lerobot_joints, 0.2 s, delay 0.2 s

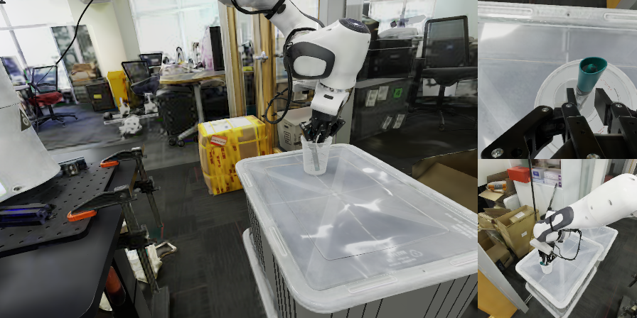R joints 16 66 -16 -74 52 130 62, 713 125 87, 0 39 -92, 100 0 0, 27. Camera 328 -520 386, 19 89 -42, 96 -25 -9
{"j1.pos": 15.7, "j2.pos": 66.1, "j3.pos": -15.7, "j4.pos": -73.9, "j5.pos": 51.5, "j6.pos": 130.1, "j7.pos": 61.7, "grip.pos": 30}

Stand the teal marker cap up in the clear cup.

{"j1.pos": 15.6, "j2.pos": 63.5, "j3.pos": -16.3, "j4.pos": -76.2, "j5.pos": 51.1, "j6.pos": 129.2, "j7.pos": 61.3, "grip.pos": 30}
